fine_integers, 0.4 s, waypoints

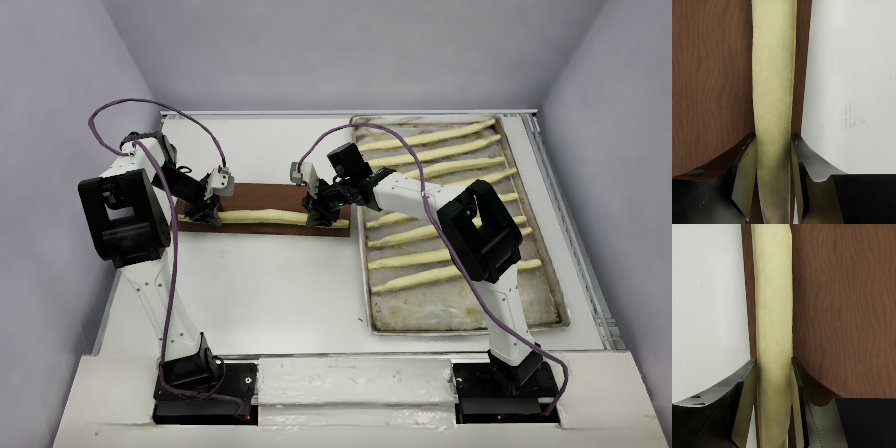R 372 102 54, 6 80 -60, 99 -12 -6, 27. L 382 325 47, -3 -66 -75, -100 -4 7, 27. Camera -109 45 859, 50 -1 -87, -1 -100 1
37212,10162,5352,-17867,-15382,-8299,2707,38223,32489,4749,18480,-17290,6197,2682

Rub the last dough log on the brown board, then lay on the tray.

36826,10873,5310,-17504,-15498,-9144,1240,37671,33208,4439,18592,-17797,6621,1210
